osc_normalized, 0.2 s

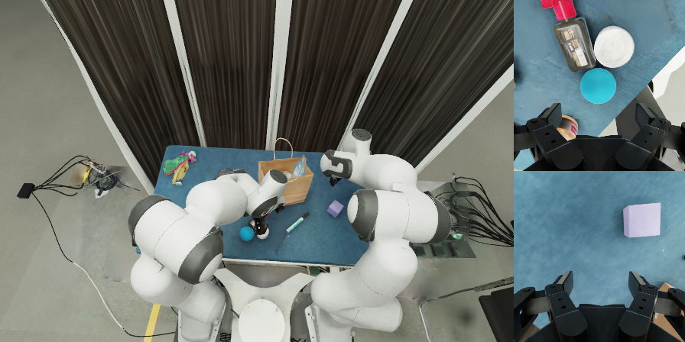R 540 -304 132, 2 -1 -100, -72 70 -2, 65. L 302 79 116, -18 28 -94, -86 -52 1, 85. Camera -133 36 1229, 53 3 -85, 7 -100 1

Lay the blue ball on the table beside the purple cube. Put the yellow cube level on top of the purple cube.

[0.173, 0.009, 0.005, 0.006, -0.004, -0.056, -0.53, -0.004, 0.005, 0.001, 0.005, 0.004, 0.001, -1.00]
